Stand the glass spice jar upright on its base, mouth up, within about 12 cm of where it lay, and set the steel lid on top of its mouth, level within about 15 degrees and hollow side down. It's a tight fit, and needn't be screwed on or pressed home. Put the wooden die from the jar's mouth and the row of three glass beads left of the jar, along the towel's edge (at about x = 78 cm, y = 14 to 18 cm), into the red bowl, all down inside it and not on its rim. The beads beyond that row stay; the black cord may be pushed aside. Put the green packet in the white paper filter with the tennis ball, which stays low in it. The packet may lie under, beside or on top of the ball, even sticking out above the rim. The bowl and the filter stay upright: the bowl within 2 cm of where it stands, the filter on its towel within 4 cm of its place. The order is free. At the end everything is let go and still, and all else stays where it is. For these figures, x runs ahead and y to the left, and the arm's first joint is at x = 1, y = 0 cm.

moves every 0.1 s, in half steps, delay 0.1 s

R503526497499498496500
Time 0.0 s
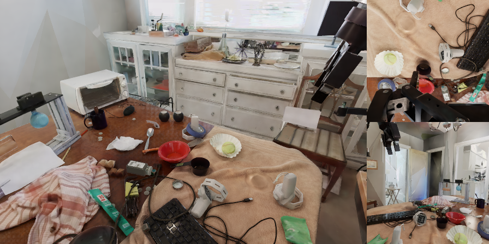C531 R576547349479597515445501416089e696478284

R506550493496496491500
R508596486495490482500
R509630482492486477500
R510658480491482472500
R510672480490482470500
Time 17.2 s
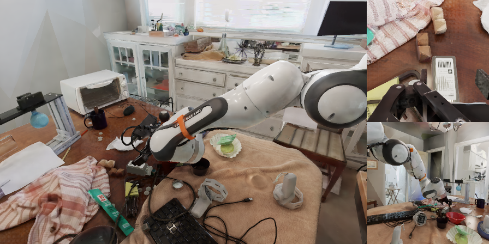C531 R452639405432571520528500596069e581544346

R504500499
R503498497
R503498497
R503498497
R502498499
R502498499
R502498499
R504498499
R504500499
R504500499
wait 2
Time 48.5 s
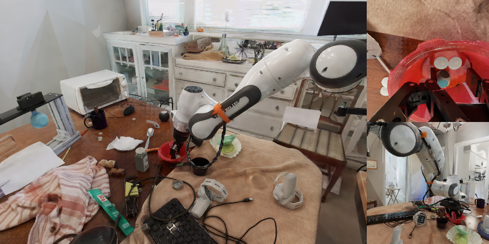C531 R492653424478597508463500407046e598536369

R506502500
hold
hold
hold
hold
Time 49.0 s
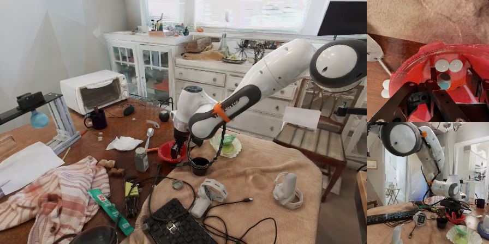C531 R493653424480598508463500407046e598536369

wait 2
R498474499
R498448499
R483418474500496500500
R469396447499492498500
R444418398496482493492
R424450366495476490492
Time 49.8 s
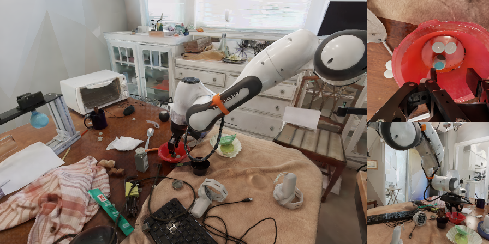C531 R490644424479597509464501407046e598531368

R412486345495472490490
R403512345494472492500
R404538364495480496495
R403558380496486499500
R421566415497494503500
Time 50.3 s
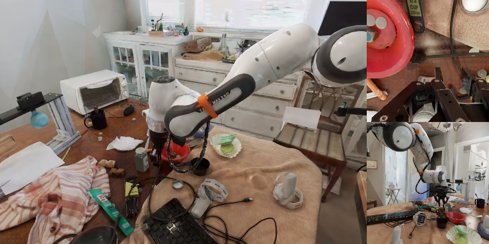C531 R475637396486599505480502402033e589529357

R436566442
R458550480496504505500
R476532505499506504500
R487518517499506504500
R491512516499504504500
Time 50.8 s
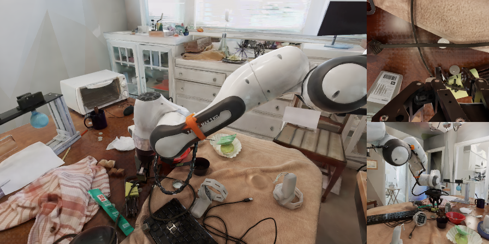C531 R465645382486599503485501401033e583541349

R492510512
R496512507
R496514505
R496512501
R496506499
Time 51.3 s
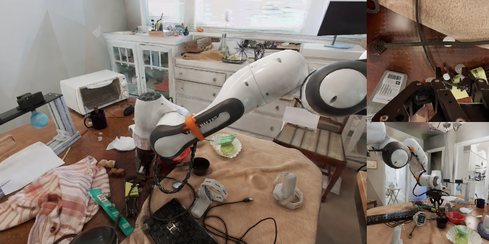C531 R464646384485599503483501401033e583543349

hold
hold
R499496502
R501496502
R503498503
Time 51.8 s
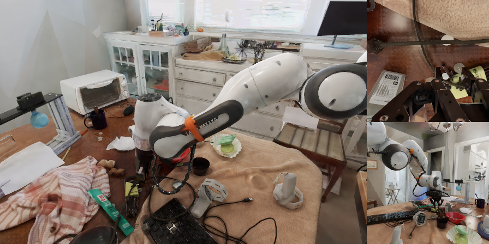C531 R463646383484599502483500402033e583545348

R504500501
hold
hold
hold
hold
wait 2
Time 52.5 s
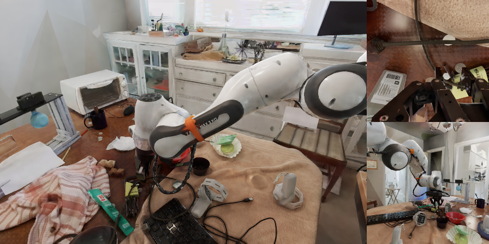C531 R463646384484599503483500401033e583545349

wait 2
R499496502
R499496502
R508514500
R515530498
R520544495
R524550497
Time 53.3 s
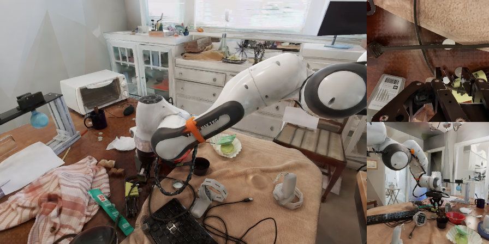C531 R465649383485599502484500401033e583545349

R517536499
R510522503
R516510503
R527506500
R540504499
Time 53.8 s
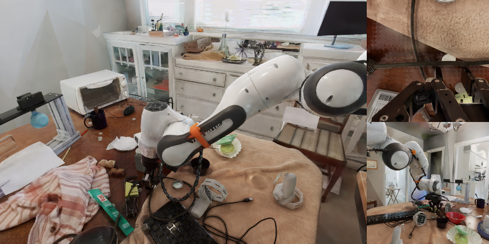C531 R468654382484599501485499401033e584544351

R549502497502506499500
R539502501503506497500
R528502504503506497500
R517506505503506497500
R508508507504506499500
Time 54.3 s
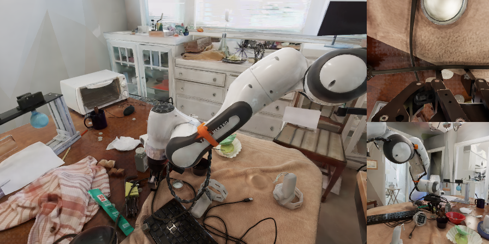C531 R473655381484599501485498401033e586539354

R504512507504506499500
R502512509504506499500
R499514510504506499500
R497514512504506501500
R495514509504506501500
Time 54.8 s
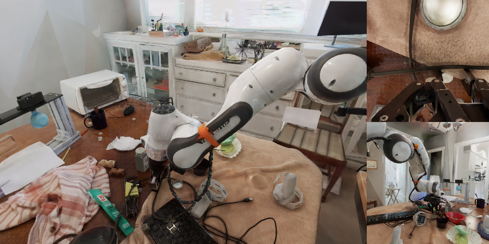C531 R474656381485599501485498401033e586538355

R495514509504506501500
R495514509504506501468
R495514509504506501468
R495514509504506501471
R494512507504504501480
R496512505502504499484
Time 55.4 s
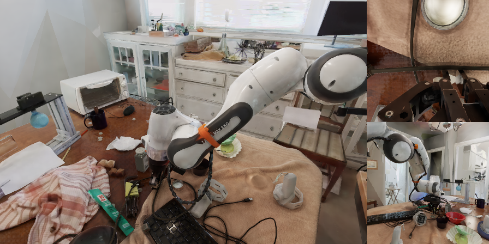C531 R473656381484599501484499401017e586538355

R497512503502502499484
R499512504501502498484
R499512504
R499512502
R499512502
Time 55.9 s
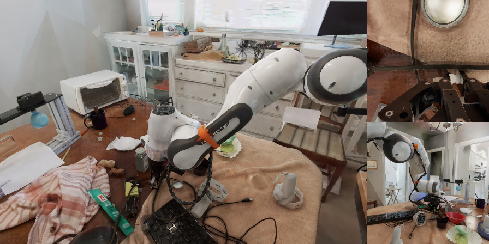C531 R473656382484599503483500401017e586539354

R499512502
R501512502
R502512501
R502512501
R504512501
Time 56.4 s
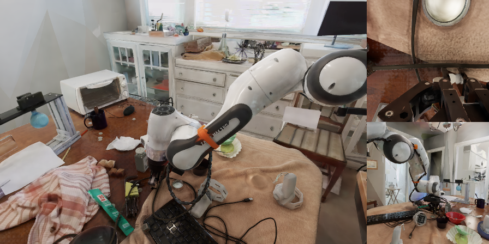C531 R473656382484599503483500401017e586539354

R504512499
R504512499
R504512499
R504512499
R498504499
R493494502
R478490504
R465486506
R465454505
R470422504
R498396529
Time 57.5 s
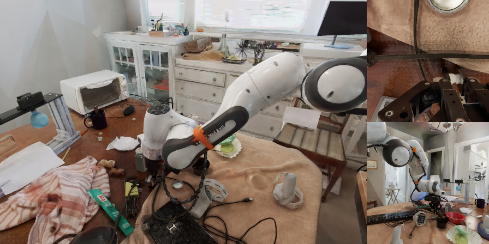C531 R469654384485599505482502402016e585541352

R526380555496500499490
R557396598496506501490
R581420621493510502490
R596450636493514502490
R595468638492516506490
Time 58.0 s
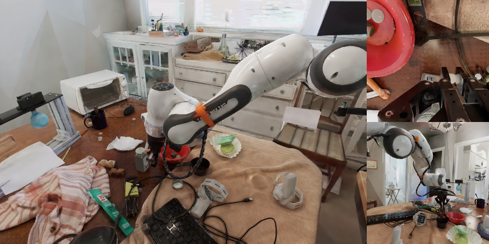C531 R473640401483598508474504403016e589534357

R587490625493516508490
R578502612495516509490
R563530564496510507490e529492529
R548554522496504505490
R531564488494498505490
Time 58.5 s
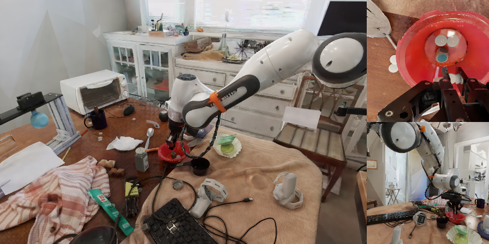C531 R489643427481598511461502408016e597533367

R520564475495494503490
R509536478495496503490
R504512485497496503490
R507512483496496501490
R507512483496496501490
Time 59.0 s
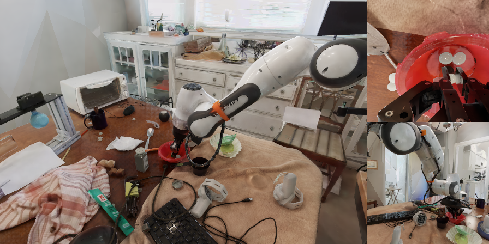C531 R492651426479597511461502408016e598535368

R509512484496496499514
R509512484496496499509
R509512484496496499509
R504506487496496501500
R498494493
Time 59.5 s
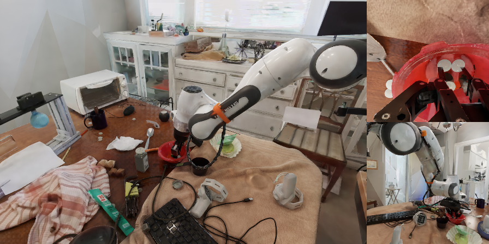C531 R493653425480598510461501408026e598536368

R497488497
R499488498
R501488498
R501490498
R501490498
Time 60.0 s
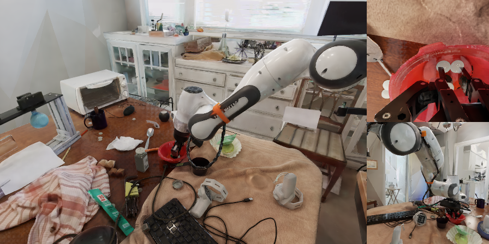C531 R493653424479597509462500407025e598536368

R502492499
R502496499
hold
hold
hold
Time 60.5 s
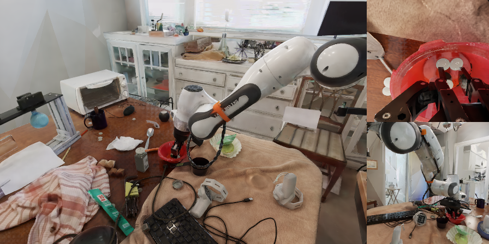C531 R493652424479597509463500407025e598534368

hold
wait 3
R496494501
R494486500
R489486495
R488488490
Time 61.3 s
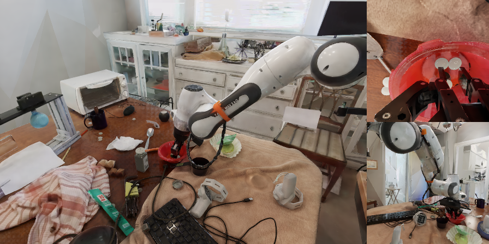C531 R492651424479597508463499407025e598534368

R488494484
R489498480
R494500486
R496500491
R501500496
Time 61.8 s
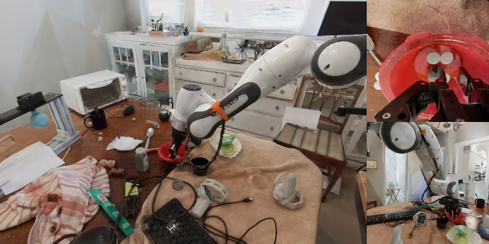C531 R490650421478597508464499407025e597534367

hold
hold
hold
hold
hold
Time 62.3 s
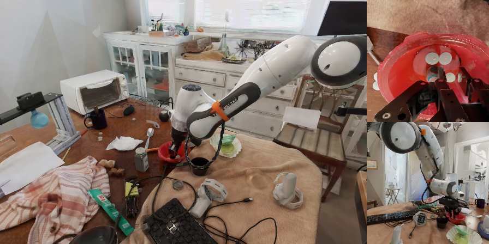C531 R490650421478597507464499407025e597534367

hold
hold
R501502504
R501502504
hold
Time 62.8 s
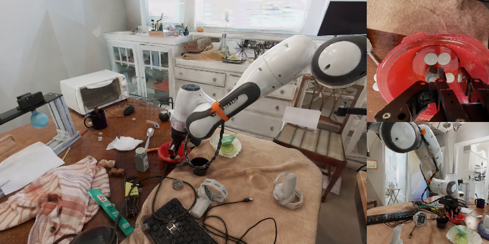C531 R490650421479597508463499407025e597533367

hold
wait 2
R498474501
R498448501
R500418485498484499500
R506398464494468500500
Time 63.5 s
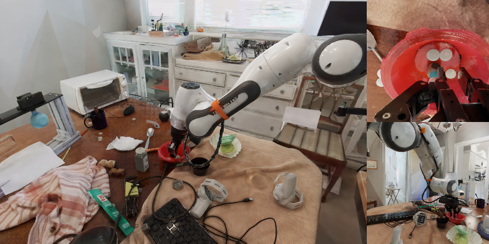C531 R489647422479597509463500407025e597532367

R512412431487440502506
R520432410482420505506
R523460398481406509516
R522480394479402515512
R519492393479400521524
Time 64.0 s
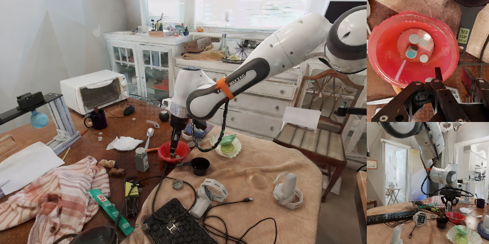C531 R490634411478598495499495400038e603522370

R512494395480400527516
R505504397481402536525
R500512400480404542517
R498530406480410546511
R494542413482416549500e534578539
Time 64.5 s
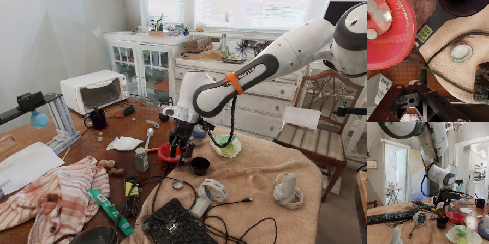C531 R494635392478593471557488419068e611524376

R490540435485434544500e525574530
R485532450487450538500
R479510471489468530500
R478494489491482522500
R476482503494492519500
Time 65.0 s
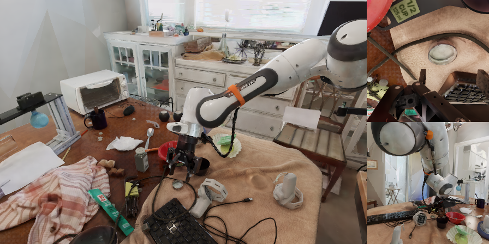C531 R496645379476587456583495445071e614533380

R478480510496496515500
R478480510496496513500
R480482511496498513500
R483486508495498511500
R490494505496500507500
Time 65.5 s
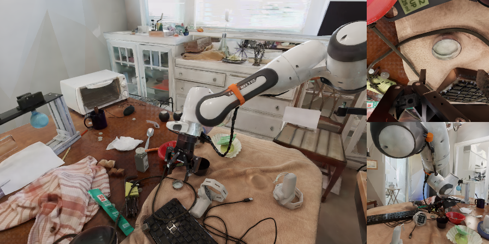C531 R495643380474585455585498447071e615534381

R493500502
R496502499
R497500497
hold
hold
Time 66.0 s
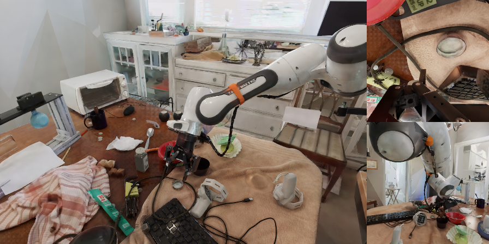C531 R493642380471584453585500447071e616536381

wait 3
R502520499
R501540498498500499500
R502556499
R502568499
R502562501
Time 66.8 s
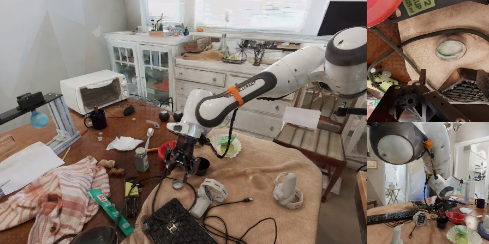C531 R494646379471583452585499447071e615538381

R499550502
R499534504
R498524506
R498518508
R497514510
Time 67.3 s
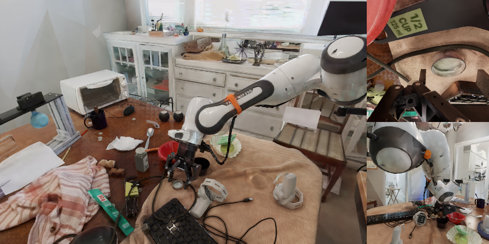C531 R495652378472582451585497447071e615543381

R497514510
R498514508
R498514508
R496514507
R496512505
R497508503
R499504502
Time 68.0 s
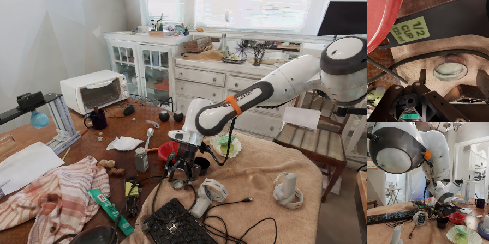C531 R495654379471583452585499447071e614543381

hold
hold
hold
hold
R502498501500500500460
R502498501500500500460
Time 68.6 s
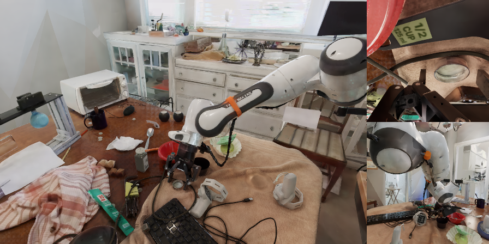C531 R494654379471583452585499447071e614544381

R502498501500500500460
R502498501500500500460
R500498500500500500460
R500498500500500500460
R500498500500500500460
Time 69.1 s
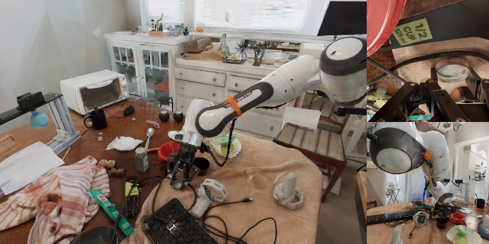C531 R494654379471583453585499447045e614543381

R500498500500500500460
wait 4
R500472500
R500446500
R501438498525496493490
R506440495550492485490
R508460488571490477490
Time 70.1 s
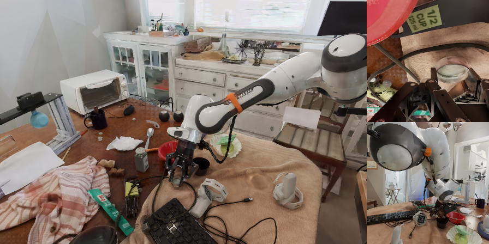C531 R493649381471585457585503448045e613540380

R511478484586490471490
R513488491590490468490
R513488499590492468490
R512484510588492469490
R511482513586494469490
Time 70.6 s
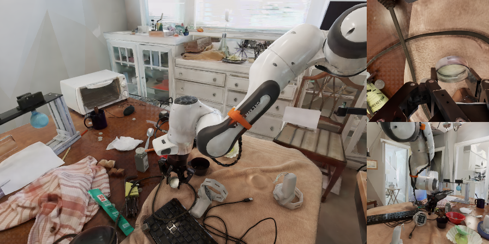C531 R492649377488599502592512462045e599522365

R512484516587494467490e412470352
R506484514589494465490e412500350
R498484514592494464490
R489484509592494464490
R483496508582496468490
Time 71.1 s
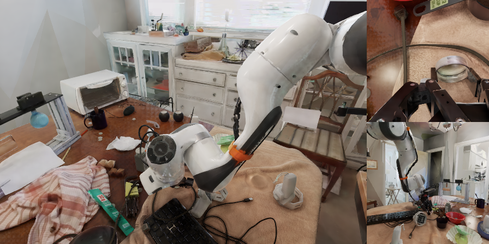C531 R494647377507584554597507476045e583518340

R481512509572498473490
R484532512549502483490
R485546516531504492490
R488540519517504499490
R490528520512506501490
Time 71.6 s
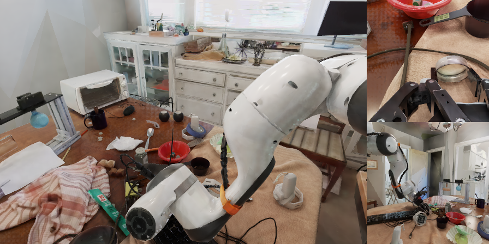C531 R493650376516559579598498482045e575532323

R492516514508506502490
R492512506506506502490
R494508500506504502490
R496506499504504501490
R499506498
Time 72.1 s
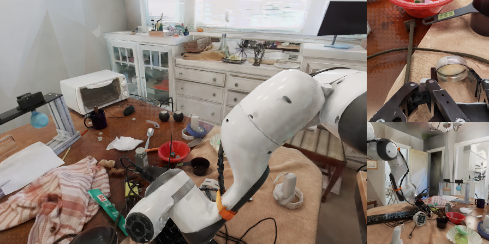C531 R492653379516557580598499481045e574538323

R501504498
R501504496
R501504496
R501504496504504499524
R501504496504502501524
R501504498502502501524
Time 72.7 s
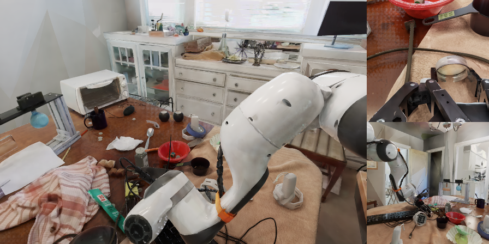C531 R492653378517556581598499480048e574539322

R502502501499502502517
R502500501499502502508
hold
hold
hold
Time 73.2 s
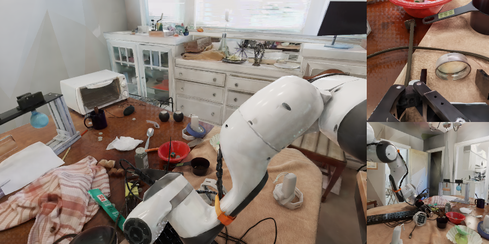C531 R492653378517555582598500480069e574541322

hold
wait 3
R502500501487500502500
R504498501474500505500
R504496501449500510500
R506494502428498512500
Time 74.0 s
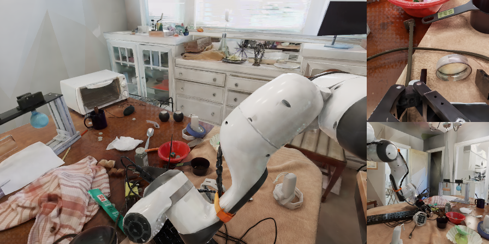C531 R492653379517557580598501478069e574540322

R511490499412496516500
R513484498405494518500
R516478494403492520500
R514476487405490520500
R509478482404488522500
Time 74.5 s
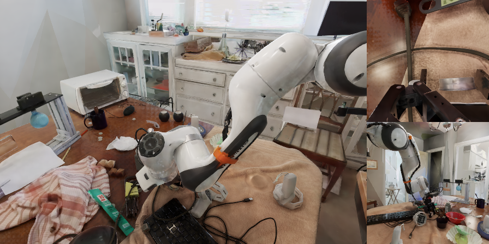C531 R492654382510593536597500474069e584527346

R502482478405488525500
R496486478407488527500
R489494482406490529500
R485498487411490526500
R477500493417492526500e526628539
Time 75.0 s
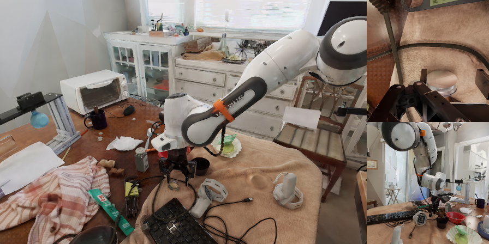C531 R496651380498598478597496476069e598530367

R471502498435494525500
R471502500448494522500
R473502499468494516500
R477498500482494513500
R480494503493494510500
